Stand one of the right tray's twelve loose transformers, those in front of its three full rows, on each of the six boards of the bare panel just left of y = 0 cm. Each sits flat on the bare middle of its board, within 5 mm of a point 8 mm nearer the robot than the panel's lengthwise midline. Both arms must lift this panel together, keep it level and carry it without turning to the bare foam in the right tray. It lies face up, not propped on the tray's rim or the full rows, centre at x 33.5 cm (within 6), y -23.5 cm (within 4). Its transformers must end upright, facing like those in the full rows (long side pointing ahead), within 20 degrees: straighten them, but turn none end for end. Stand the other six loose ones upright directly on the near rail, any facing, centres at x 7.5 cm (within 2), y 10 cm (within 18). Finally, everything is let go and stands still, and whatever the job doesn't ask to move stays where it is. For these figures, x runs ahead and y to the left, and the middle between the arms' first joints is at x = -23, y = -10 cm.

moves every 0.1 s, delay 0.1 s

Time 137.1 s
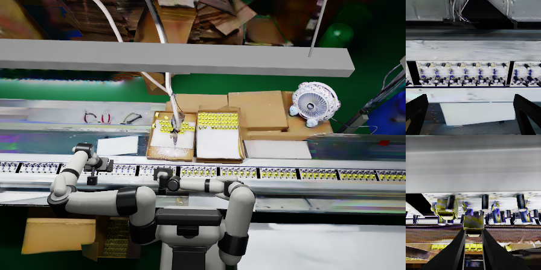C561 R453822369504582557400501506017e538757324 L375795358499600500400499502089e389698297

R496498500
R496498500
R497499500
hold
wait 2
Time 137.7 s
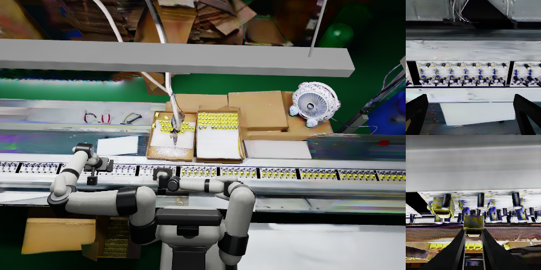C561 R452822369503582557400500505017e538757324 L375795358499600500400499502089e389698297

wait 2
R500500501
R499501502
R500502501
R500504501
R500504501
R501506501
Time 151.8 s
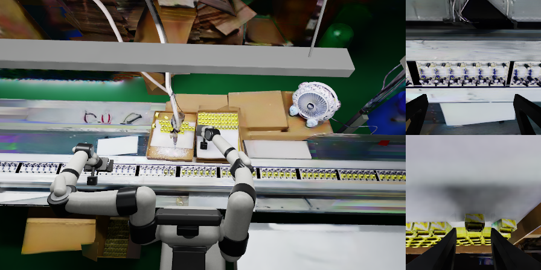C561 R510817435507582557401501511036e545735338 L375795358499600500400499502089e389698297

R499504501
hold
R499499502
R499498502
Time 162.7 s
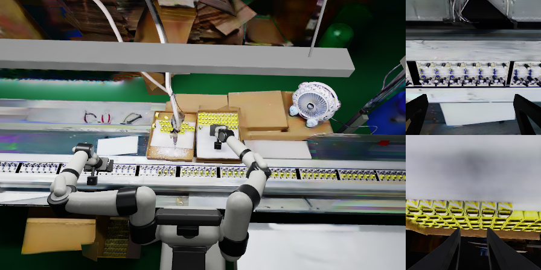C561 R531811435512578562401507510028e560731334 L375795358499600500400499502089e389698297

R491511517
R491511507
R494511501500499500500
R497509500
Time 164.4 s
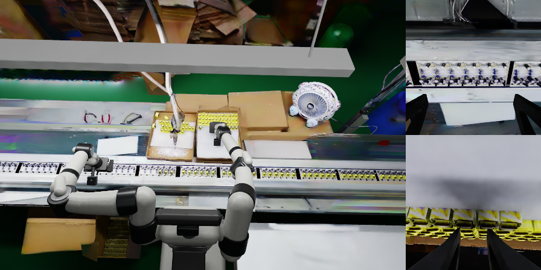C561 R530816442509577564400506508028e546733339 L375795358499600500400499502089e389698297

R505504488497501499500
R506504488496501499500
R506504487496501499500
R506504487496501499500
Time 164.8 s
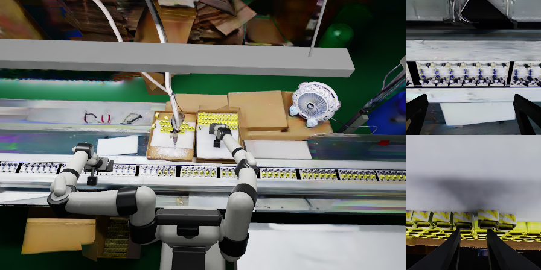C561 R529816439509578562400505508028e550733337 L375795358499600500400499502089e389698297

R506504488496500499500
R506497491497500498500
R506489494
R506488498
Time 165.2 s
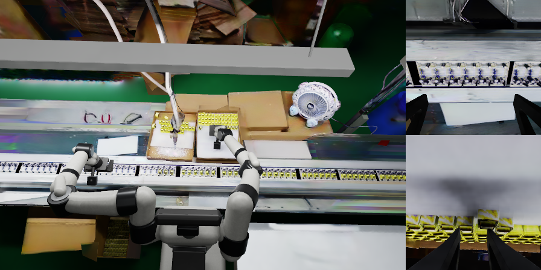C561 R529816435509580559400505508028e554733336 L375795358499600500400499502089e389698297

R506488502
R499494500499499502500
R491499498498497504500
R490503498498497505500
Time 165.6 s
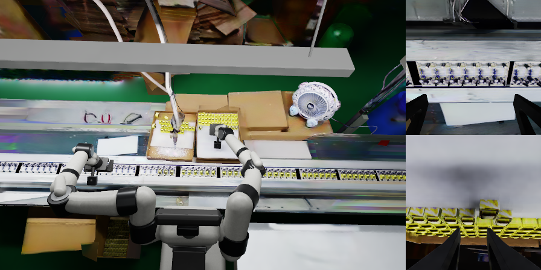C561 R529814435507581559400504507028e556732336 L375795358499600500400499502089e389698297

R492504499499498504500
R496503499
R499502499
R501500500
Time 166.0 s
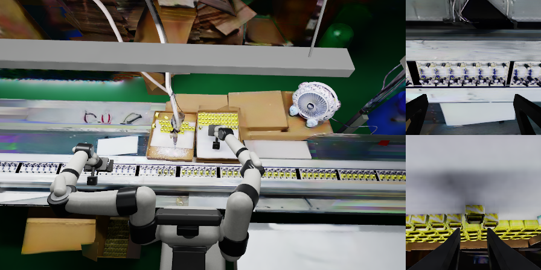C561 R526815434502581558400499505028e555732336 L375795358499600500400499502089e389698297

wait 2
R500501501500499499509
R499503502500498499509
R498505502501499500506
R498506500
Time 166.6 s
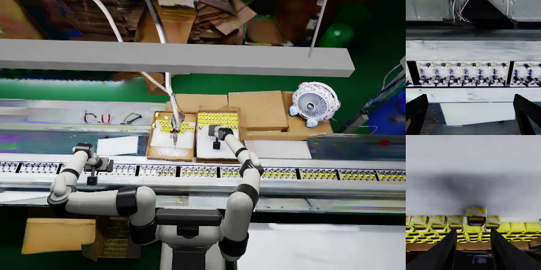C561 R526816435502581558400500503036e554732336 L375795358499600500400499502089e389698297

R499507499
R500507501
R500503502
hold
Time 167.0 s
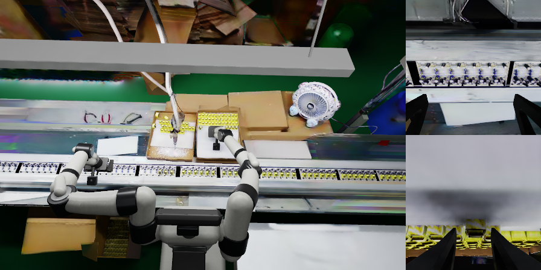C561 R526819434502581558400500503036e553734336 L375795358499600500400499502089e389698297

R499498501
R499498501
hold
R500499501501500500474
R500499501501500500474
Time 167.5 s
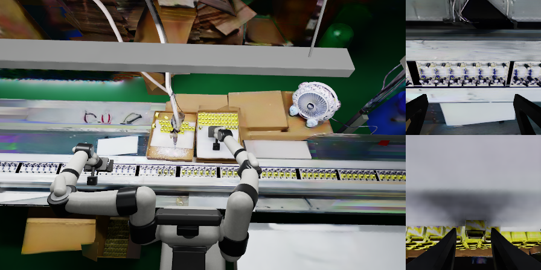C561 R526819435502581559400500503031e553734336 L375795358499600500400499502089e389698297

R499499500500500500485
R500500500500500500493
R500495498500500500493
R500490496500500500493
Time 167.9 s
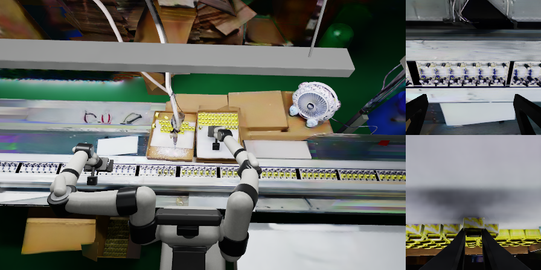C561 R525818435501581559400499503017e554734336 L375795358499600500400499502089e389698297

R502485487
R506480481
R498481468
R491485458
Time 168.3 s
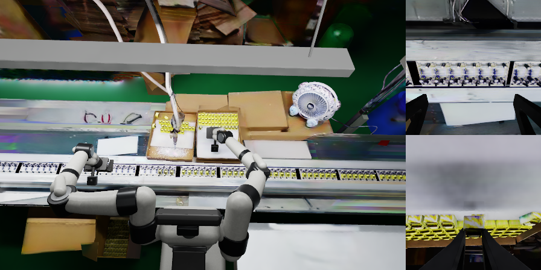C561 R523812428500581559400498502017e562731332 L375795358499600500400499502089e389698297

R471492451
R460496453499502499490
R453497454
R448498454
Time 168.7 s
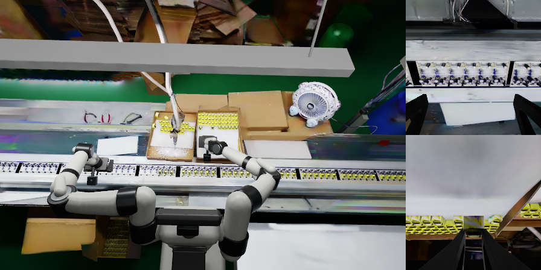C561 R510807410502580560400500504017e570730327 L375795358499600500400499502089e389698297

R445499457
R440499460
R436501465
R434502469
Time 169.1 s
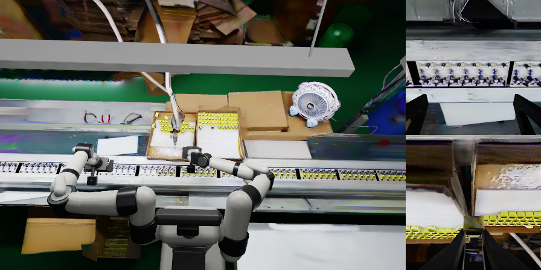C561 R488807394503581559400500505017e564736328 L375795358499600500400499502089e389698297

R432504470
R433506470
R433509470
R433510469
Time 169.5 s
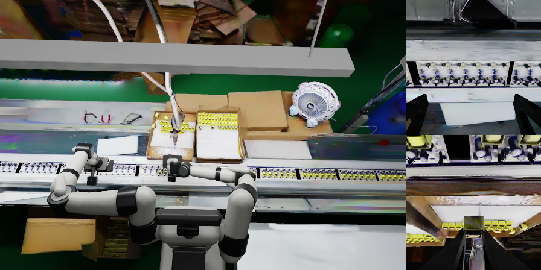C561 R462810382503581559400500505017e547746330 L375795358499600500400499502089e389698297

R438511471
R441511473
R458514482
R473517489
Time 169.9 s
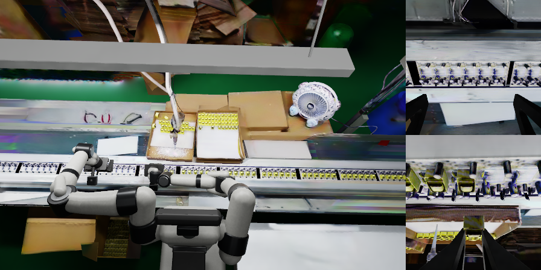C561 R439815372502581558400500504017e528753328 L375795358499600500400499502089e389698297

R489518496
R496516498
R498508499
R497501500
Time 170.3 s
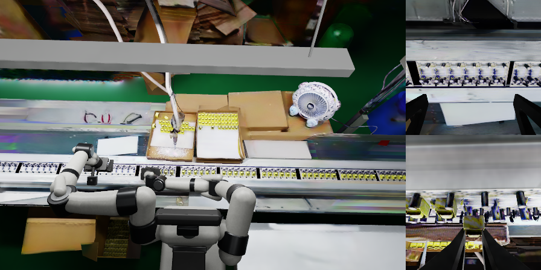C561 R435822370503581558400500505017e521756325 L375795358499600500400499502089e389698297

R497498501
R498499501
hold
hold
hold
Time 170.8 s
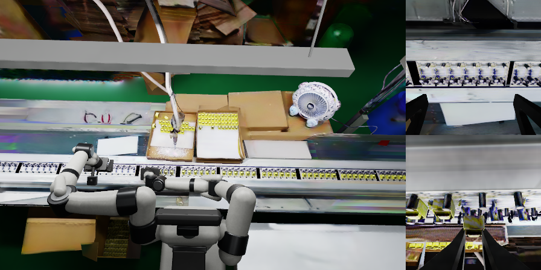C561 R435822370502581558400500505017e521756325 L375795358499600500400499502089e389698297

R499501500
R499502500
R499503500
R499503500
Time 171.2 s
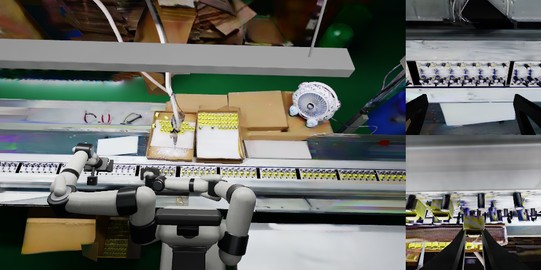C561 R434823370502581559400500505017e520756325 L375795358499600500400499502089e389698297

R500504500
R500505499
R500507500
R500508500
